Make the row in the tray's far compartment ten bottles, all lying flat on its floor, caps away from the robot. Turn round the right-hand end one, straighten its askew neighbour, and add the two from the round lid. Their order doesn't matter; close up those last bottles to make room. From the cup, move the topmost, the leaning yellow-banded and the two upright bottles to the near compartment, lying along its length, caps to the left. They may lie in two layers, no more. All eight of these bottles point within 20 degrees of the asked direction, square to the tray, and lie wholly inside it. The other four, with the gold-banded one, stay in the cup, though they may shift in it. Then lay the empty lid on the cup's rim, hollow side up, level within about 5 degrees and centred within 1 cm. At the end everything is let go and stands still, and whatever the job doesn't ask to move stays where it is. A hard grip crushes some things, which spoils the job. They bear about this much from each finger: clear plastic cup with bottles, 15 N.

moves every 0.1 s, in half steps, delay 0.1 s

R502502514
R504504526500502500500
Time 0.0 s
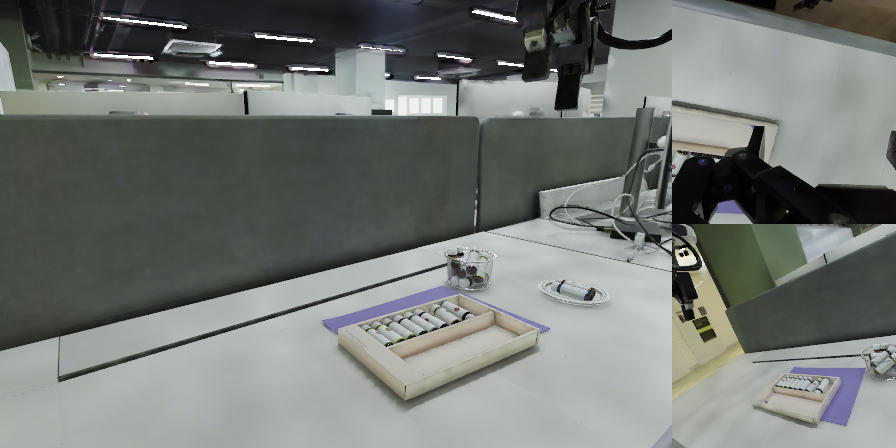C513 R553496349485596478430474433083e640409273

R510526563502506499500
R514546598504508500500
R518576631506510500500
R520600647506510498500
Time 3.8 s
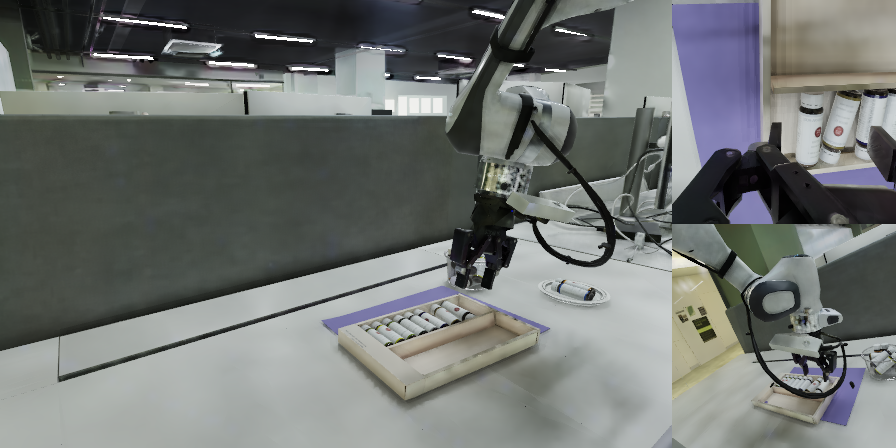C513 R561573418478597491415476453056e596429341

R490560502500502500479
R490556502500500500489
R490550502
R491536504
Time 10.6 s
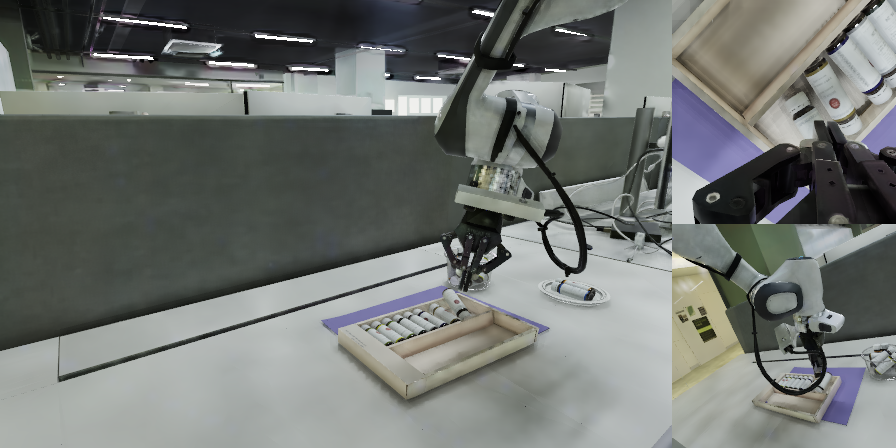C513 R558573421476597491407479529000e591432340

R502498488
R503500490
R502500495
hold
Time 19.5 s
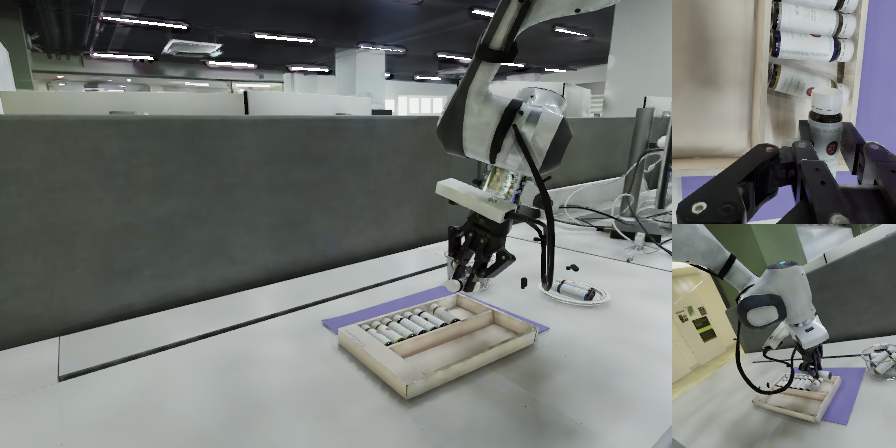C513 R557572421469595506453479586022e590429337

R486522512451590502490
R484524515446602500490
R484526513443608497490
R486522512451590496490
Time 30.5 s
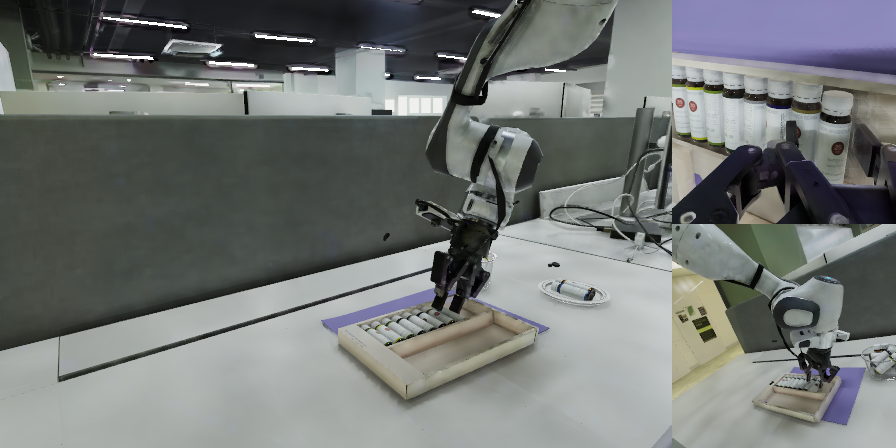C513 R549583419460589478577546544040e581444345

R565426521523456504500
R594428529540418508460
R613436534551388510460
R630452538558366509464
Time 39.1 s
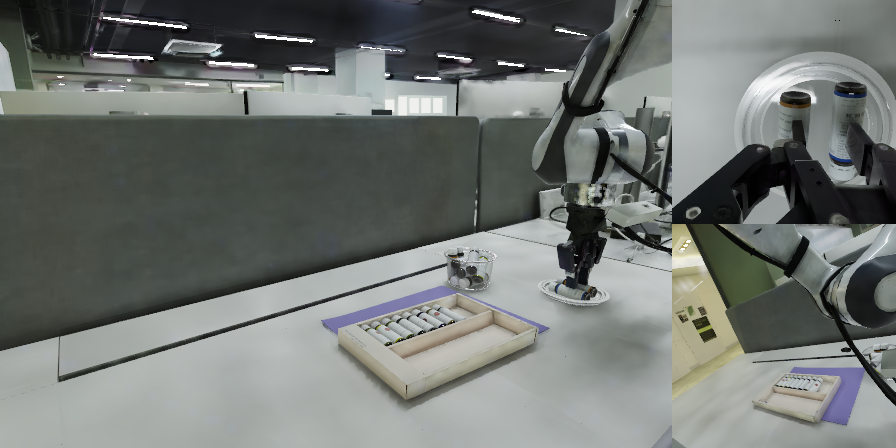C513 R627583447500600500413500451032e613442358

R500506494
R500506494
R500506494
R500506494
R500506494
R500506494
R500506494
R500506494
R500506494
R500506494
R500506494
R500506494
R500500496
R500496496
R496486495
R491474493499498496500
R479474491500496496500
R470476489500494494500
R470486490501494491500
R477496492501496491500
R493506492501498491500
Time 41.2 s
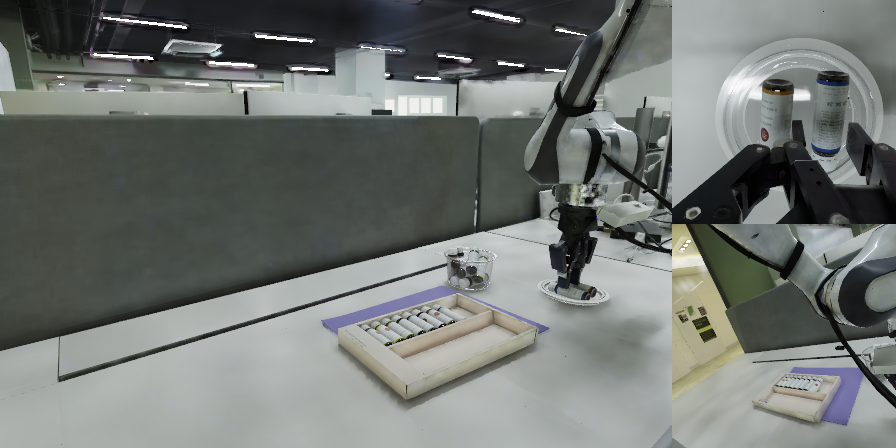C513 R622583447500600501414501448032e611442358

R505514496499500492500
R514516497500502494500
R513514499500502494500
R510506504501502493500
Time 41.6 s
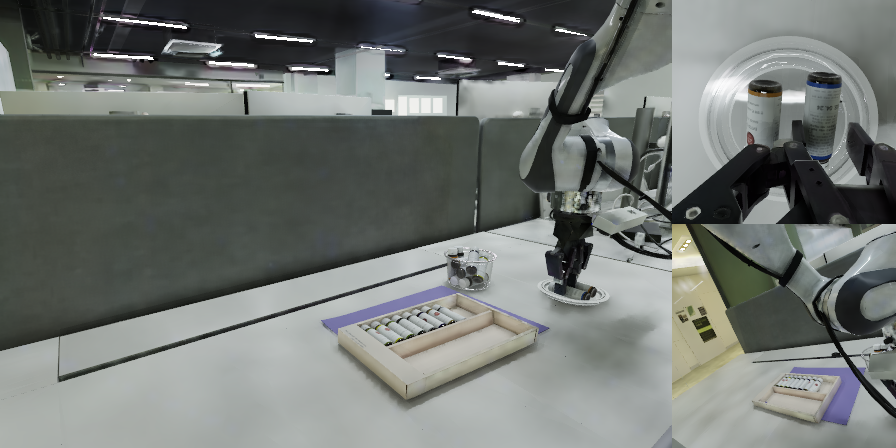C513 R621587446502600500415501447032e610444358

R507500506
R507492501
R504488494
R504486494
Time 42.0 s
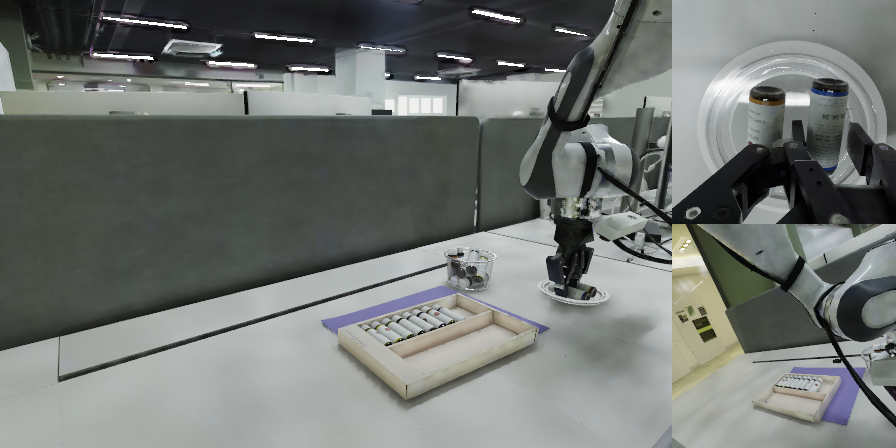C513 R622589446502600501415502447032e609445359

R503488492
R503488492
R503488492
R503488492
R503488492
R503488492
R503488492
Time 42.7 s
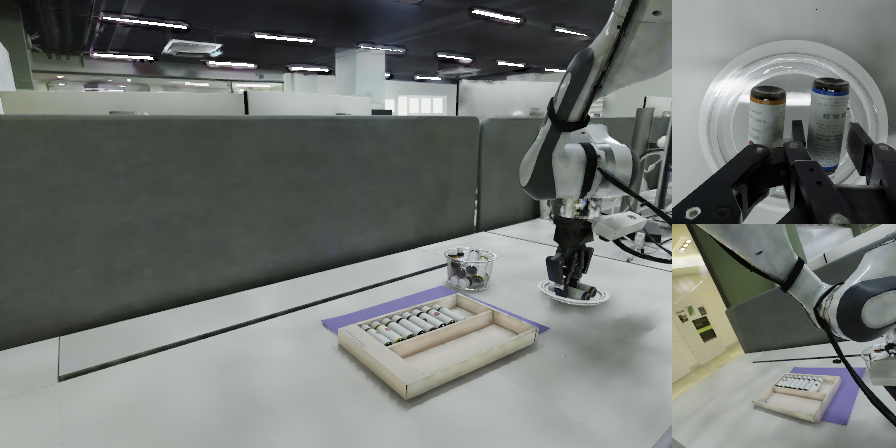C513 R622589446503600501415503448032e609445359

R503488492
R503488492
R503490497499500503468
R500492500499500503468
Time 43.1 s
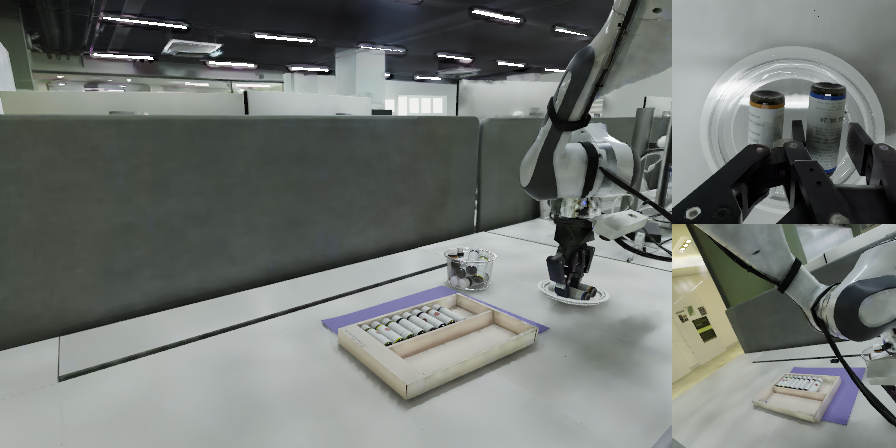C513 R622588445505600501415504448030e609445358

R500496500499500503472
R498500501499500503478
R500500500498500501478
R498500501499500503478
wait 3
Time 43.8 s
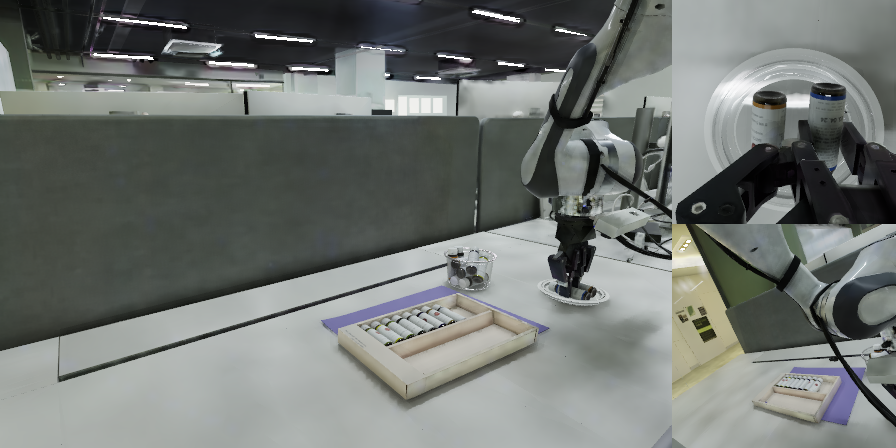C513 R622587445505600501414505448023e609444358

R496500501
R496496500
R496490500
R497474497
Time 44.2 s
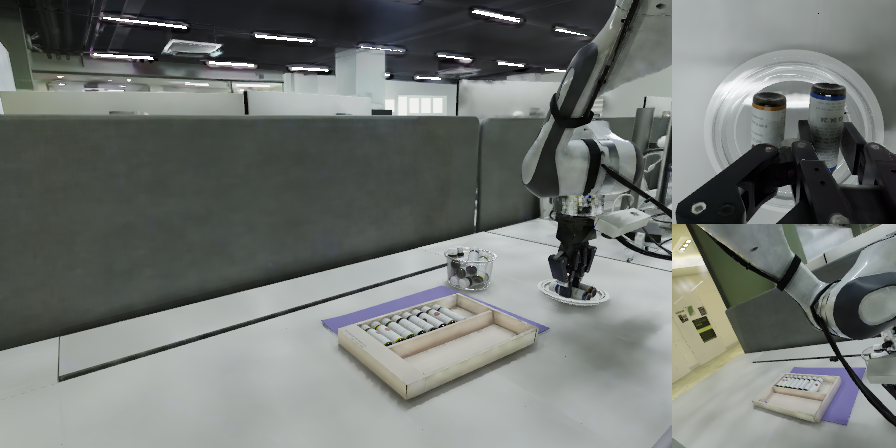C513 R622587445504600501414504449023e609443358

R498460494
R482442488497498503490
R466430479495498504490
R425432463491500510490
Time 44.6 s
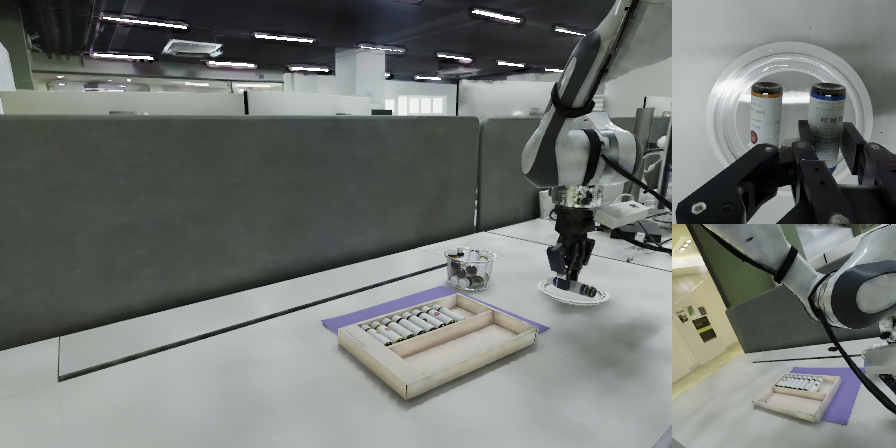C513 R621582445502600500414502449023e610441356

R385438449489500515490
R348456438487502520490
R328472431486504523490
R323488429484506526490
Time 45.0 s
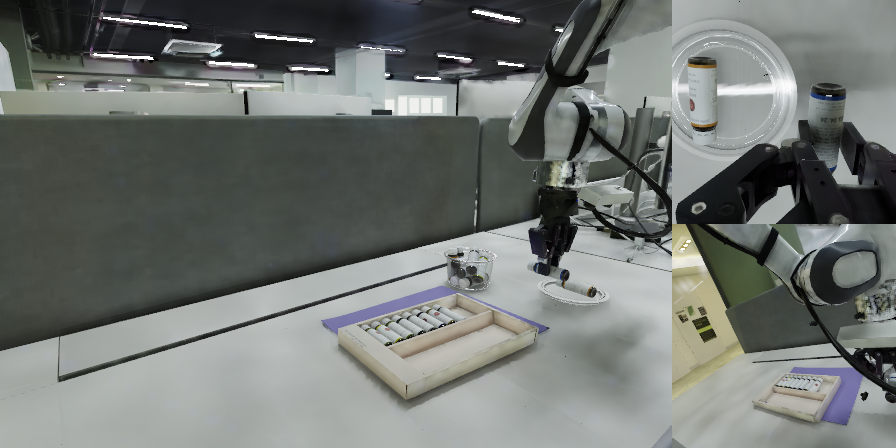C513 R604573440493600495415492448023e609434351

R323498429484506526490
R329510433484508524490
R334518435484508524490
R355532444485508521490
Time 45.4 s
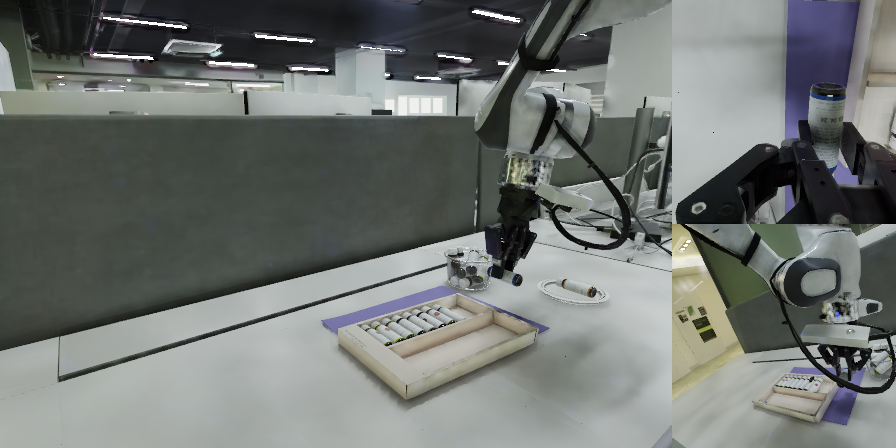C513 R576572430479597487417476449023e605433348

R376544453486508519490
R417550471488506513490
R449552486490506508490
R475542502495506504490
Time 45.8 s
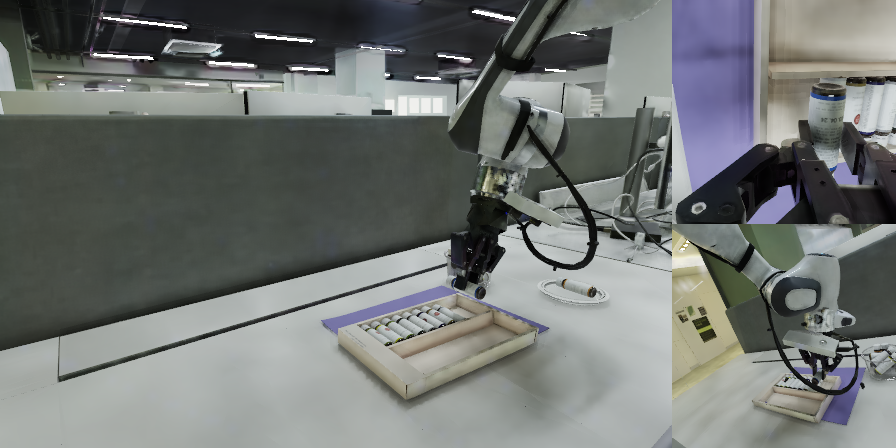C513 R558574421470593481420464452023e603434349

R487532512499506503490
R493524514
R493520514
R494518513
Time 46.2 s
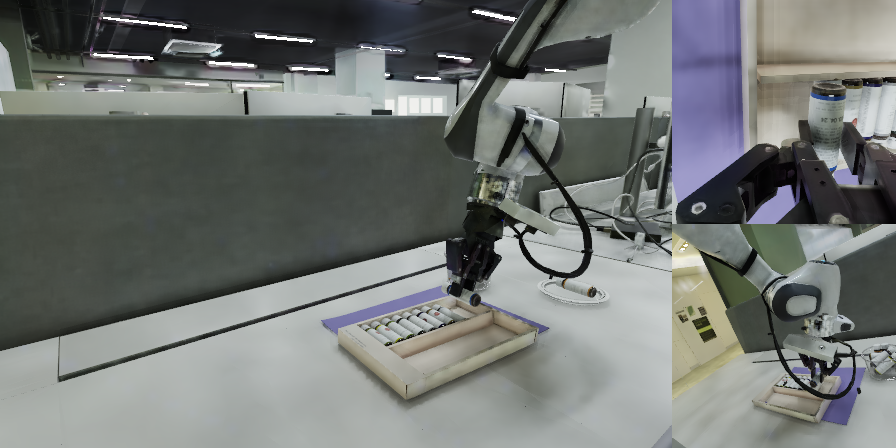C513 R556577421468593480420463454023e602436350

R494520513
R496520510
R497516510
R500510506
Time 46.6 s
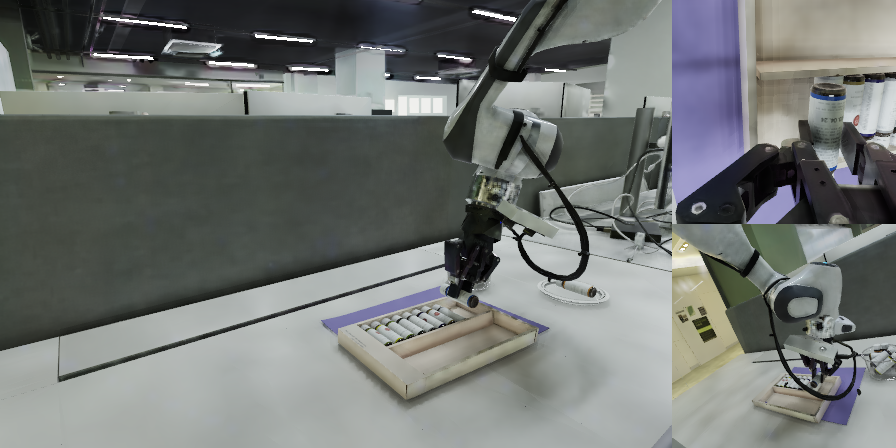C513 R556578421468592480419462455023e602437351

R500504504
hold
hold
hold
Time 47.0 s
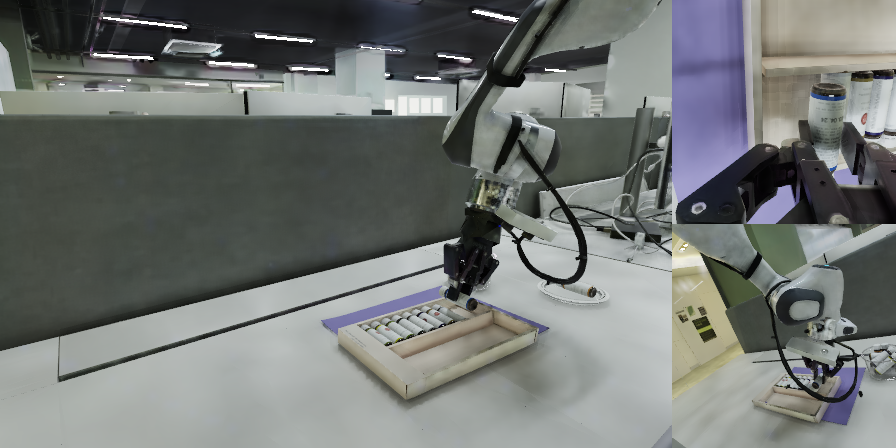C513 R556579422467593481419462455023e601438352

hold
R501498497
R503498497
R504498499
R504498499
R503498497
R503496497
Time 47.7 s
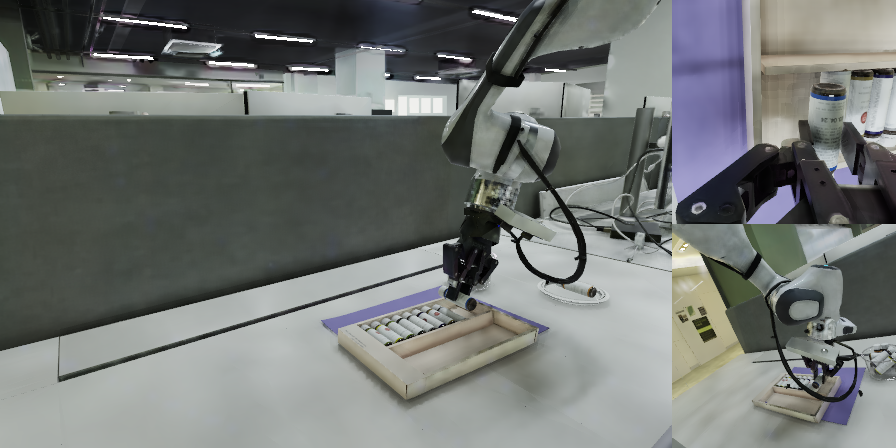C513 R555579423468593481419462455023e601438351

R501496497
R501496497
R501496497
R501496497
R501496497
R500498496
R502498495
R502500495
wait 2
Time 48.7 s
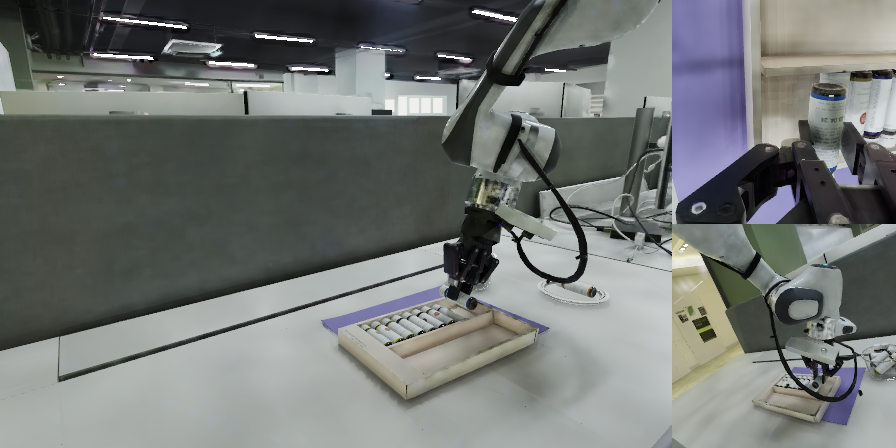C513 R556579422468593481419463455023e601438351

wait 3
R500502500
R500506500501500502490
R499514503503502503490
R500522504
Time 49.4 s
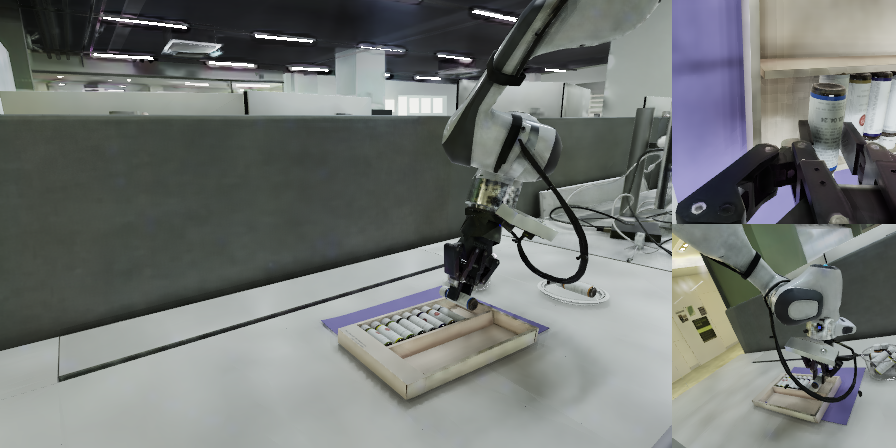C513 R556579422467593481419462455023e601438351

R499530507
R497534508
R496532510
R494530511
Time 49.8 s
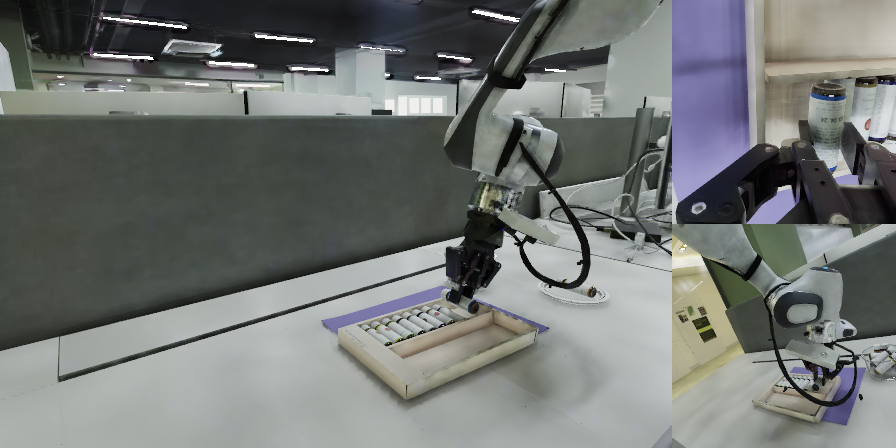C513 R556581421467593482419462455023e601438351

R494524507
R495520504
R493516505
R493516505
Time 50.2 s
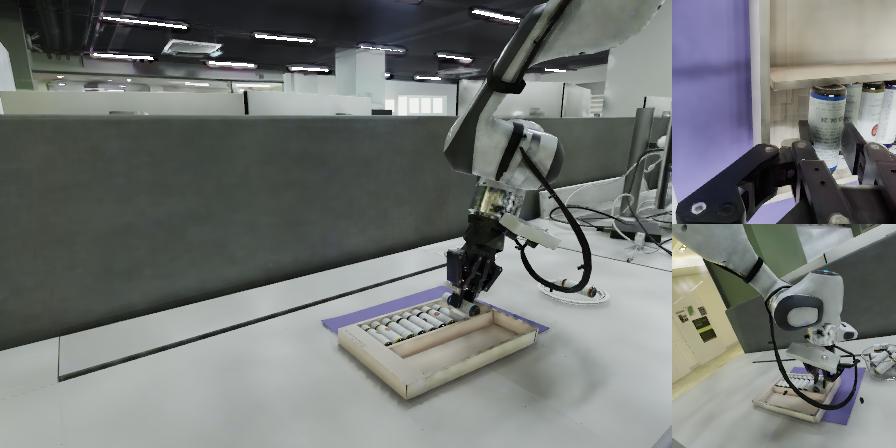C513 R557582421467593482419463455023e601439352

R493514505503500501518
R493514505503500501518
R493514505503500501518
R493512505501500502509
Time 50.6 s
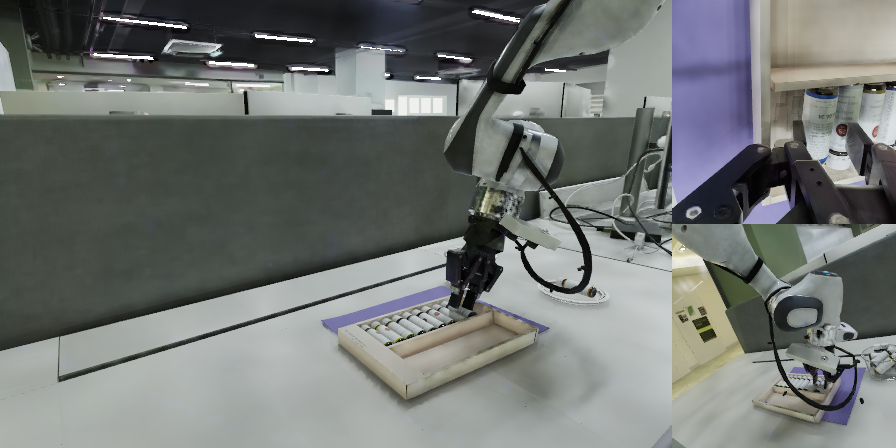C513 R557583421467593482419463454035e601439352

R495512504
R498510505
R500508506
R499504509
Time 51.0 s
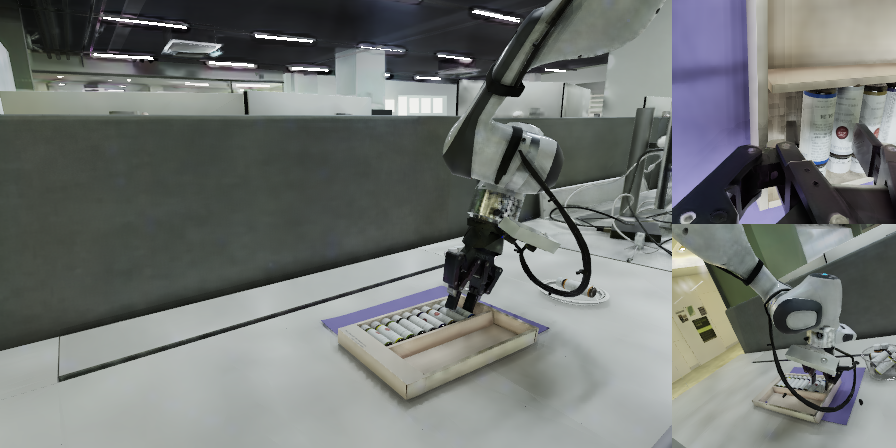C513 R556584421467593483419463454040e601439352

R497500508
R496500506
R497500503
hold
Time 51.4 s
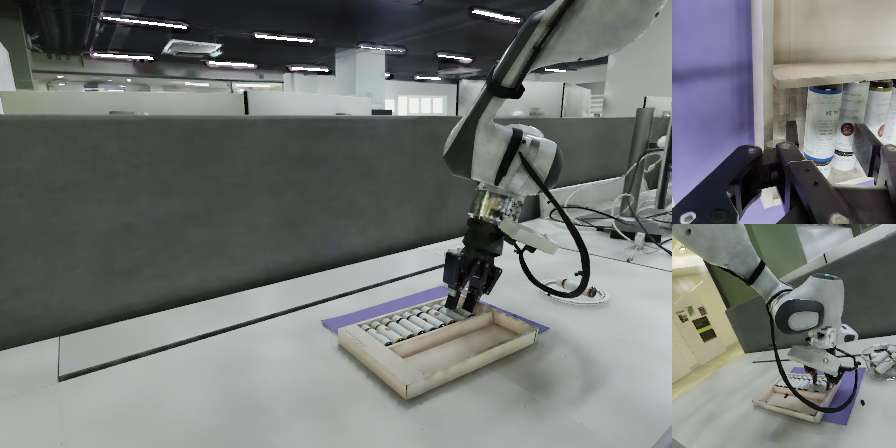C513 R556584422466593483419462454040e601440353

R499498496499500503500
R498498494496500506500
R493496494494500511500
R492496490491500514500
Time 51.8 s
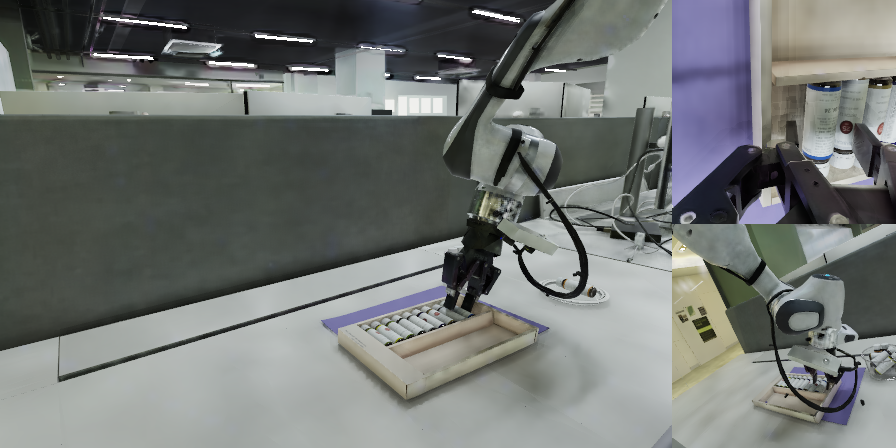C513 R556584422465592483420461455040e602440354

R491496489492500512500
R492496490493500509500
R492496490493500505500
R492494490495498504500
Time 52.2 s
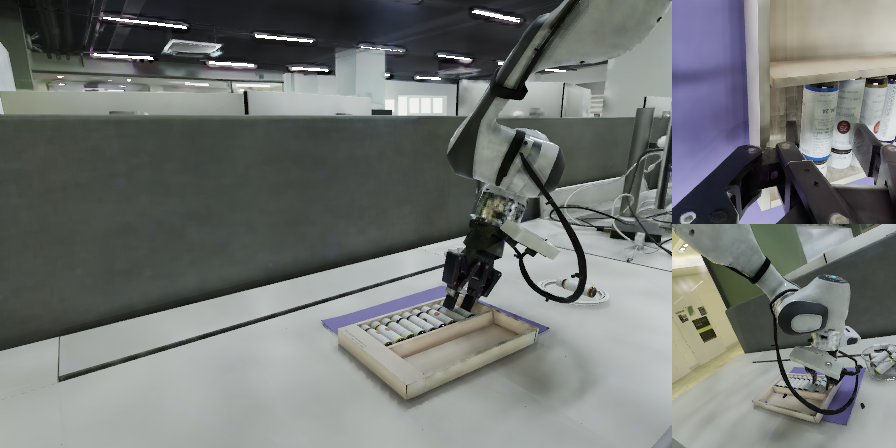C513 R555585422461590482421457456040e604441355

R494494491
R496494491
R497496493
R500496494
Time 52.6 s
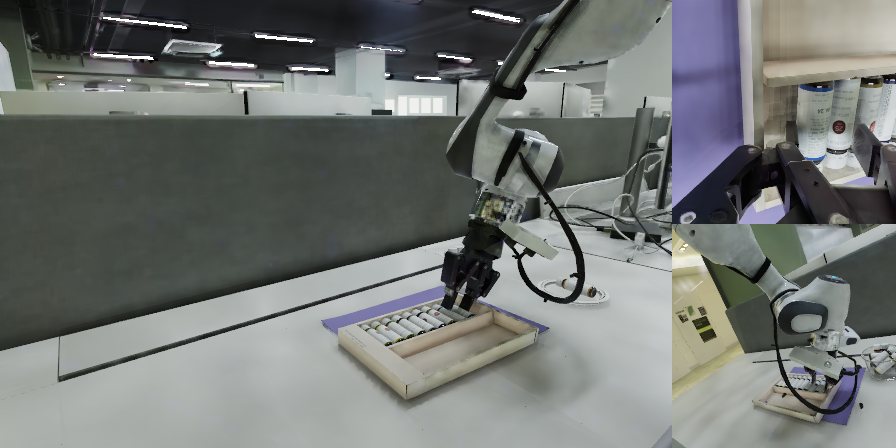C513 R554584421460590481422456456040e604441355

R500496496
R500498496
R499498496
hold
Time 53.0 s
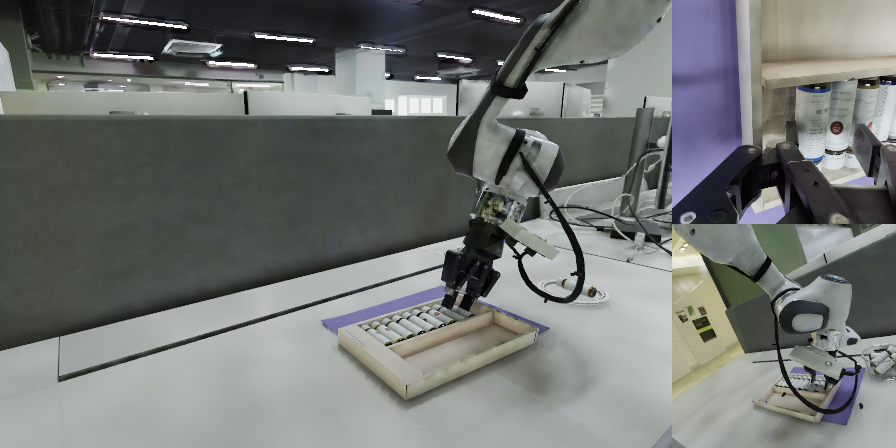C513 R554584421460589480422455456040e604441355

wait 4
R501494497
R506490498
R513474501
R522458502
R543438511500500496500
R564424520503502492500
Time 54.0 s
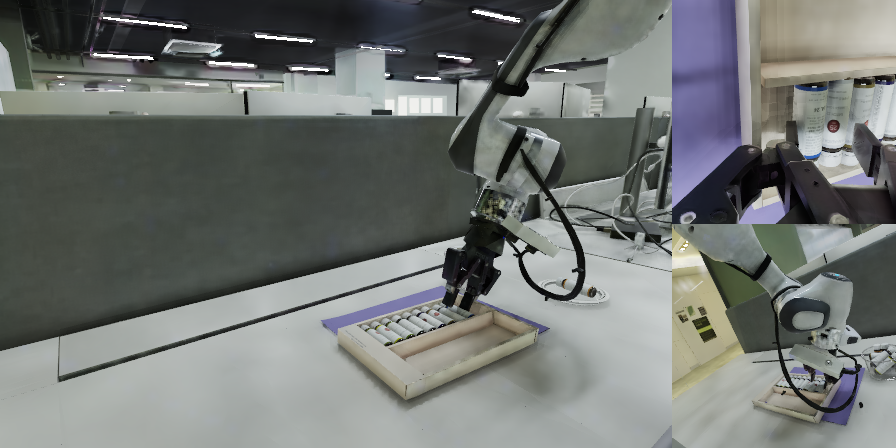C513 R555582421459589479423454456040e604440354

R603424532507502484494
R634430539510502477494
R660444544510502472500
R671454545511502470500
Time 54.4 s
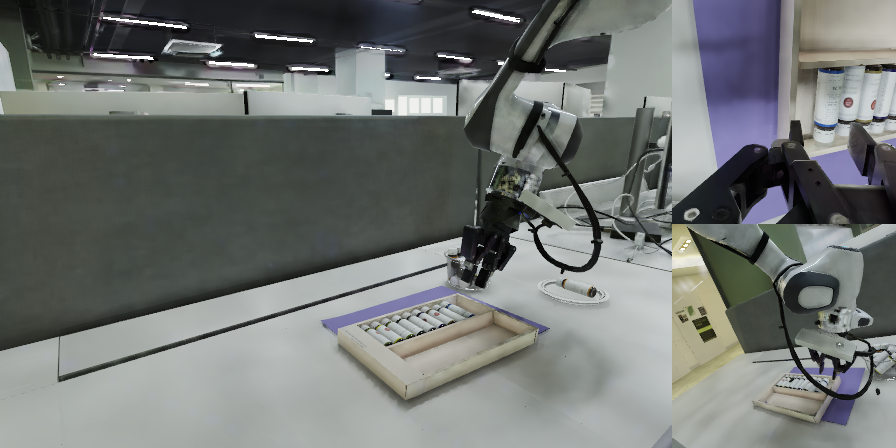C513 R567572428463591482421459454034e607435351

R675466548511504468500
R675474550513504467500
R672482554513504467500
R670486559513504469500
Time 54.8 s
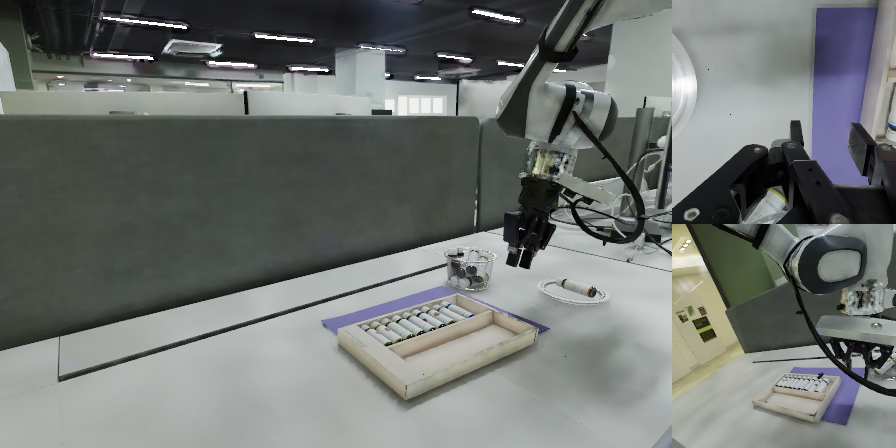C513 R592568436476596488416473452034e611432349

R669496566515504468500
R666506571518504469500
R647524570517502472500
R627540565515500472500
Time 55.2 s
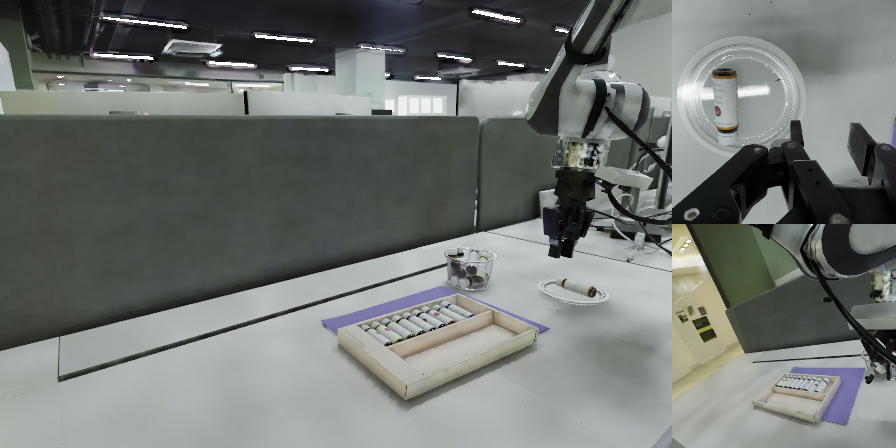C513 R616566442489599493413487453034e614432350

R591544554513498478500
R561542544512498482500
R534530536510498487500
R523516530509498490500
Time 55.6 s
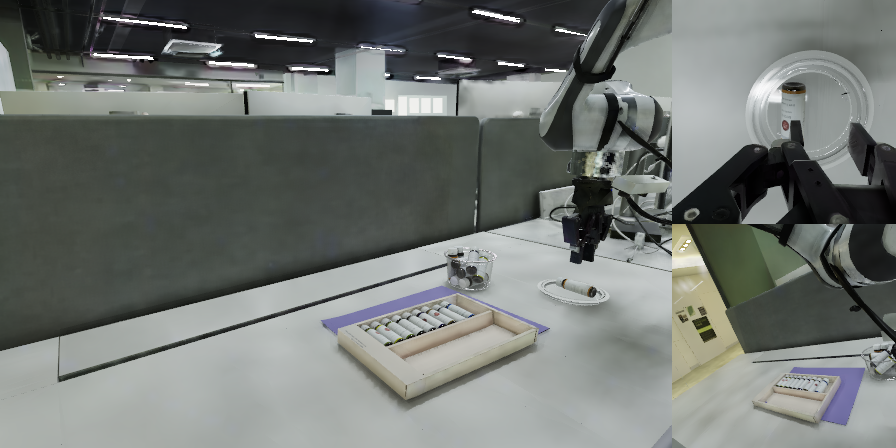C513 R629571447496600496412495454034e616436354

R519506525507498491500
R518502523508498493500
R517500521508498493500
R517502521508498493500
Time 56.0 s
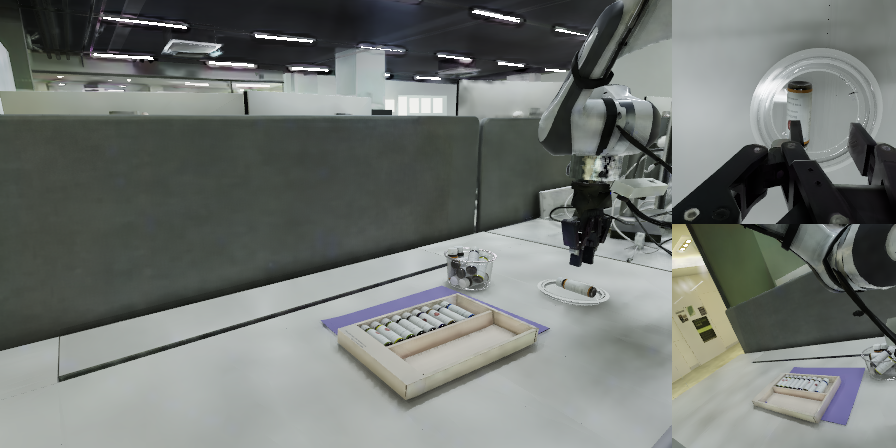C513 R629572448497600497412496453034e615437355

R515504516506498493500
R509504511
R505504507
hold
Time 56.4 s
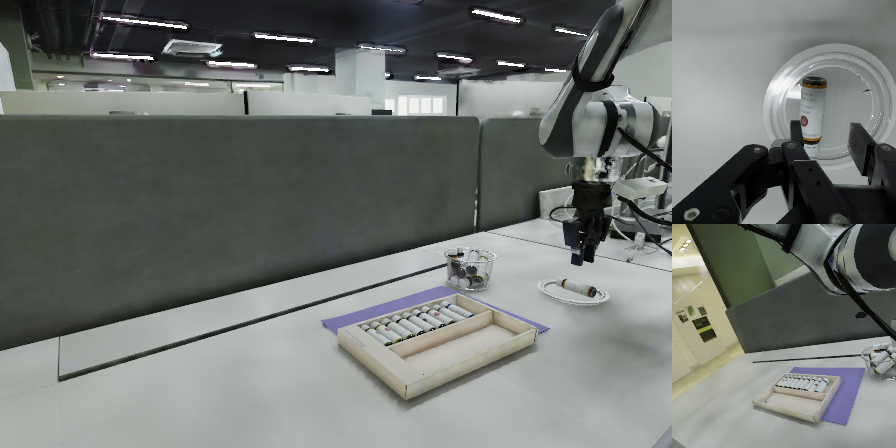C513 R631572450500600500413500451034e615438355

hold
hold
hold
hold
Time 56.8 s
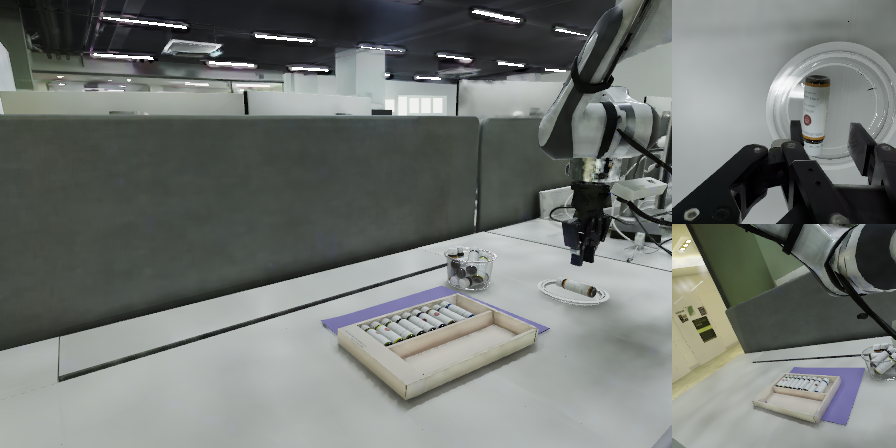C513 R631572451501600500412501452034e615438355

hold
R498506501
R498514501
R496532506
R496548512
R493558514
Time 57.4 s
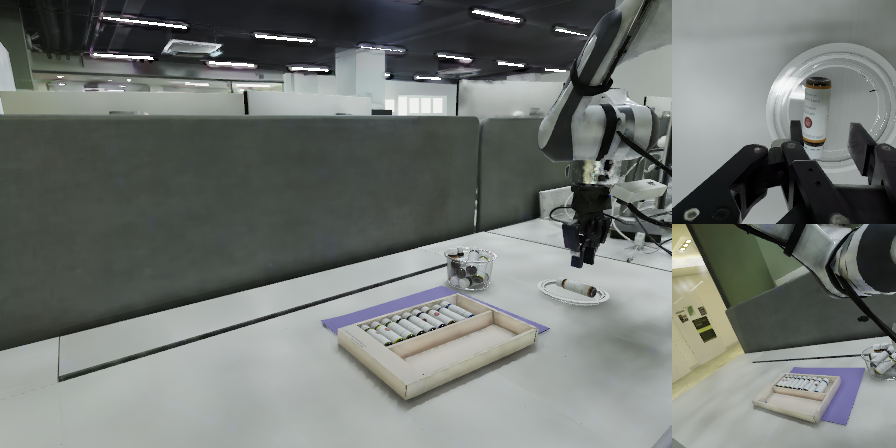C513 R631574451501600500412501452034e615440356

R493564516
R493556514
R494548511
R493534509
